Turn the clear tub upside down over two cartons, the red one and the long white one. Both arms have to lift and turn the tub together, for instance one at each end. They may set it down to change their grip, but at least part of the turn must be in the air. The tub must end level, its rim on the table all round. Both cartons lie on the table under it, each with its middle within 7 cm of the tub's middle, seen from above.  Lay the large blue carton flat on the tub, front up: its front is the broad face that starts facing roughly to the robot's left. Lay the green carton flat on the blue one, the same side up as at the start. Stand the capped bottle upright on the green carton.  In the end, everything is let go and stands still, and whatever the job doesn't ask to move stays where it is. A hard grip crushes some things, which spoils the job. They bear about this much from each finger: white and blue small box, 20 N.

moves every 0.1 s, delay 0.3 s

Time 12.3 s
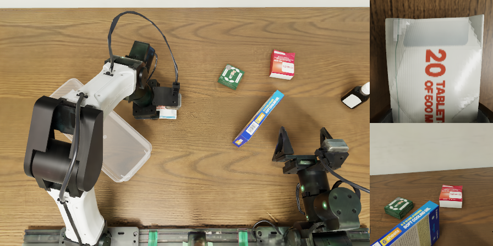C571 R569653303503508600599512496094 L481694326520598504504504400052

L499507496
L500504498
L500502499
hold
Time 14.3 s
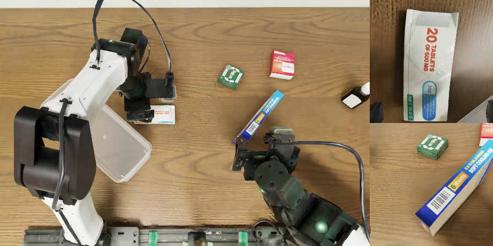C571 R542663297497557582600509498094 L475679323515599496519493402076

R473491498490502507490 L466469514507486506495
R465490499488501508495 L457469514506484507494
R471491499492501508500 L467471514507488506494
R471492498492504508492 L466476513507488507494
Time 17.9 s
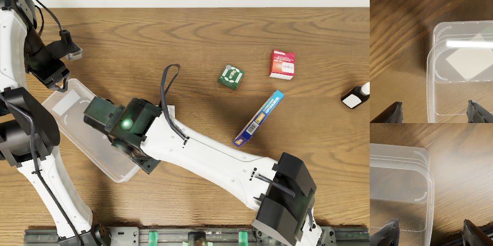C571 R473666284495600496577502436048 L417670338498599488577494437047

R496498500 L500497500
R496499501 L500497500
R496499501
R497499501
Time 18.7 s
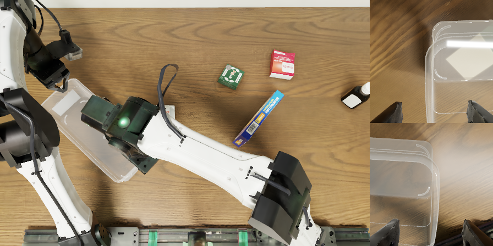C571 R471665284493600495576502435048 L417669338498599489577494437047

hold
R497510499500501499500 L500509501499501500500
R495518499 L500516502499502500500
R496520499500502499500 L499516502
R499522497 L500516500
R502522495 L500515501
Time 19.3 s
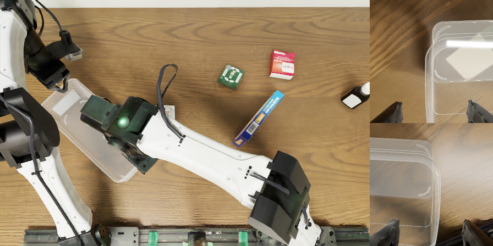C571 R470667285492600495575502434048 L417671338498599489577495437047

R503522494 L500514500
R504520494 L500511500
R504517495 L501509500
R504516495 L500508500
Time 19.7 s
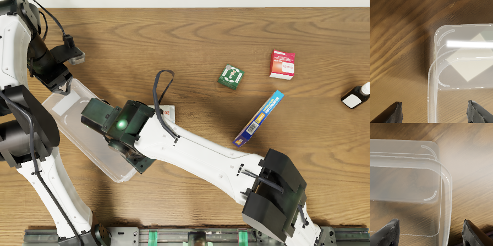C571 R469671285491599495574503432048 L417675338498599489577494437047

R503516496 L500508501
R504517495 L500509500
R504517495 L500508500
R504514495 L500505500
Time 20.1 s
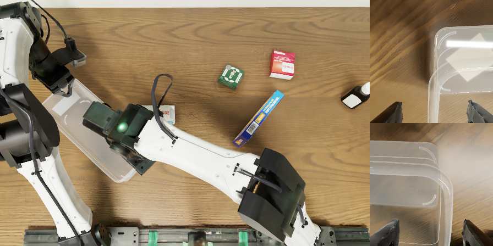C571 R468674285491599495574503432048 L417678338498599488577494437047

R504511495 L500502501
R504509495500500498492 L500502501501502500492
R504508495500499498492 L500501502501502500492
R505508495500499498484 L500500501500502500484
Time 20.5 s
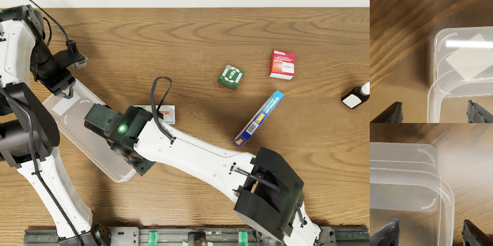C571 R468676285492600495574502432048 L417679338498599488577494437047

R504507496500499498484 L500499501500502500484
R503504497500499498484 L500499502501501500484
R502501499501500499484 L500499502501501500484
R502501500501500499487 L500499501500500500487
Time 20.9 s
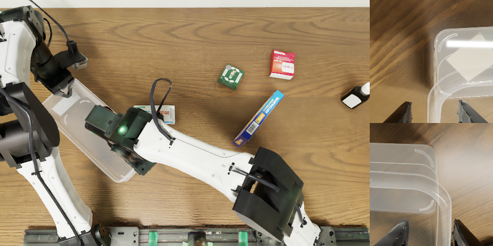C571 R469678284493600494574501432026 L417680338498599488576494436026

R502501501501500499490 L500499501500500500490
R500498503501500500493 L501500502501500499493
R501498503501502500494 L501499501501499499494
R501498503500503500494 L501499501500498499495
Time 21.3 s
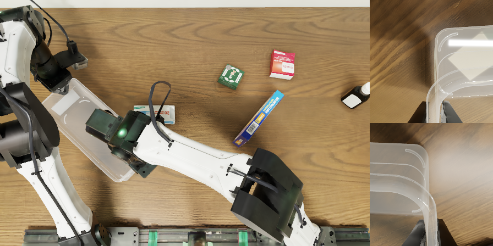C571 R469679283494600494575500434008 L416680338497599488575495434006

R501498503500503500494 L501500501500498499495
R501498503
R501498503
R501498503
R500499503
R500498502
hold
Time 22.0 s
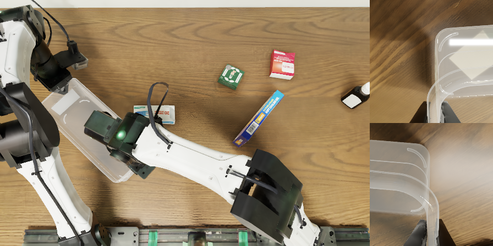C571 R469679283494600495576501435007 L416680338497599489575495434006

L501502499
L501502499
L501502499
L501502499
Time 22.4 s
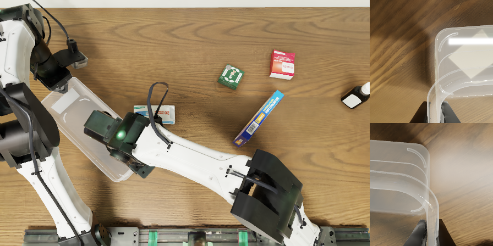C571 R469679283494600495576501435007 L417679338497599489575495434006

L501502499
L501502499
L501502499
L500502499
L501502499
L501502499
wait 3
R501487503502500500494 L499487498502497499495
R502475504505498498494 L497473496505496498495
R504468509511495497494 L494459494511493496495
R503466516518491496494 L489448493518489495495
R506464524523488495494 L485440493523486494495
R508463528525487494494 L488442493524485493495
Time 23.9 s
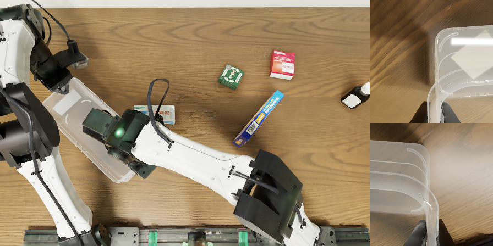C571 R471674282498600494576498435007 L418678337502599489575491435006

R514468535525487492494 L495453497523486491495
R516473539525487491494 L499462501523486490495
R519477543524487491494 L502470504522486490495
R520479547524486491494 L503474505522485490495
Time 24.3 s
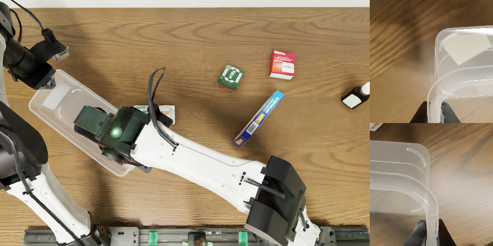C571 R474666289504599515584505446007 L414662337508599510583499445006

R515484535518489494494 L503479502516489493495
R514486534518489494494 L504485501515489492495
R515488537520489493494 L505489502517488491495
R511489529516491494494 L503490499514490493495
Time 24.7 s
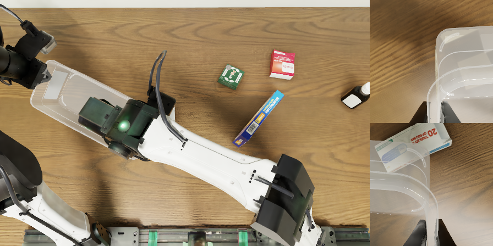C571 R481662302510593535591506458007 L415656341513594532590502456006

R513486531517490494494 L506492499514490492495
R513487536520489494494 L507493501517489491495
R510488528516490495494 L505494499513491493495
R511487528517490493494 L507498498513491491495
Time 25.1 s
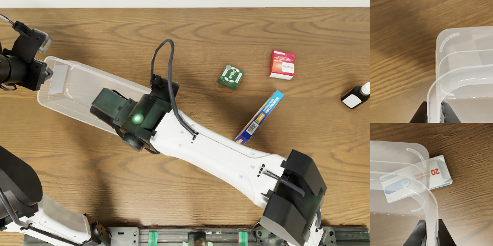C571 R485663312512587548594506467007 L415655343515587546594502465006

R511487533520488492494 L508501500516490491495
R513489539522486490494 L509507501518488489495
R514488539522486489494 L512512499518488488495
R514489536523487489494 L514514500518489488495
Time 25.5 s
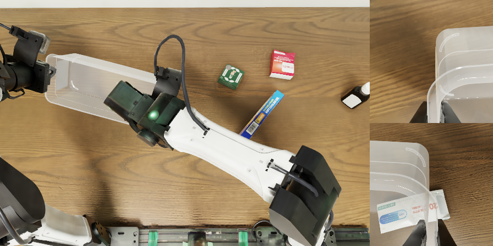C571 R489664324510577563597506477008 L416656347515577563597502475006

R515490533524488489494 L515516501518490489495
R516493529525491491494 L516517503517491491495
R517497526525493492494 L517518505517493493495
R516502522525495493494 L517523506516494494495
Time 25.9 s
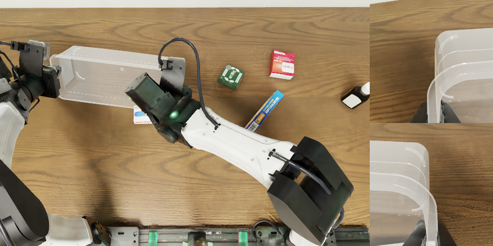C571 R492667339504561579600505491008 L417659350511557582599500487006

R514510519522496492494 L516532505513495494495
R509514510514498491493 L510535498504495495495
R507516507511498492493 L508537496501495495495
R505510507513498494493 L506529498504495497495
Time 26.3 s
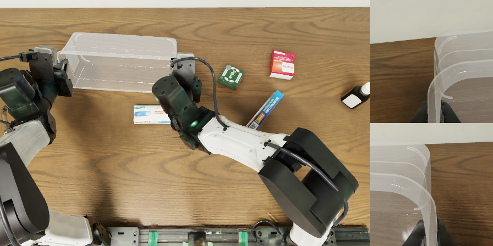C571 R497667351498535594600507499008 L422657356508529595600501491006

R504511507513499494493 L505529499504494497495
R502511503509499494493 L503530495500494497495
R500509500507499494493 L501528494498495497495
R499506498507500495493 L500525494498495497495
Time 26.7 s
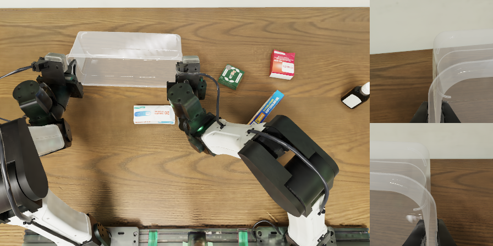C571 R500673356497523597600506502008 L424662357508519598600501492006

R499506497506500495493 L500525494498495497495
R498506497505500495493 L500525493497495497495
R498505497505500495493 L500524493497495497495
R498505497505500495493 L500522493498495498495
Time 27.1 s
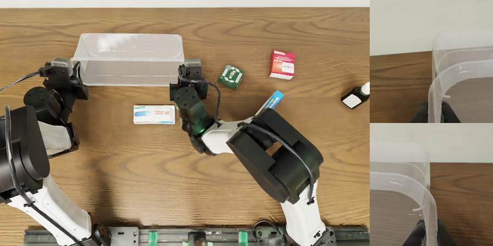C571 R501676358496519598600505503008 L425666358507515599600501493006

R498503496505500495493 L499521493497495498495
R497500495504500496493 L499518492496495498495
R497497495504500496493 L498513493497496498495
R496496495504500496493 L498512492497496498495
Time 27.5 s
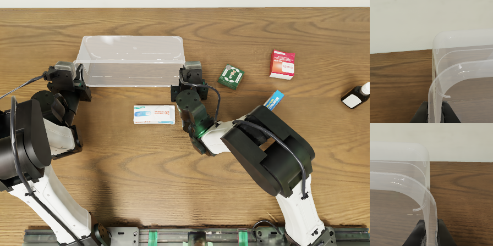C571 R501679359496517598600505503008 L425669358506514599600500494006

R496496495504500496494 L498512492497496498495
R496496495504500496493 L498512492496496498495
R497497494503500497494 L498512494496496499495
R497497495 L499509496497497499495
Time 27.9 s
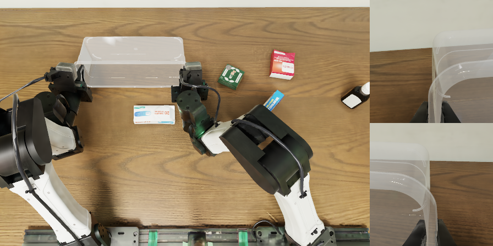C571 R501679359496516599600504504008 L425670358506513599600500494006

R498497497 L499507498
R498496498 L498505499
R498496498 L498502499
R498496498 L498502500
